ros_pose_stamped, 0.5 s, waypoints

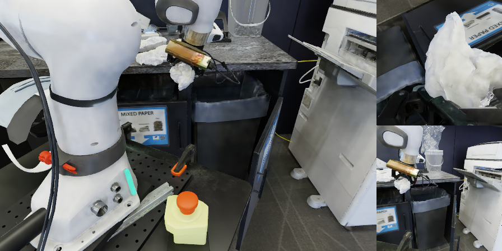R 496 97 1, 22 39 -90, -25 91 33, 75. Camera -225 -334 339, 72 41 -56, 49 -87 0
pose: {position: {x: 0.4964, y: 0.0969, z: 0.0013}, orientation: {x: -0.104, y: 0.968, z: 0.186, w: 0.134}}
gripper: {position: 0.0751}

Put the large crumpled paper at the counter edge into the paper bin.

pose: {position: {x: 0.6181, y: 0.0529, z: -0.1125}, orientation: {x: -0.113, y: 0.909, z: 0.318, w: 0.247}}
gripper: {position: 0.0356}
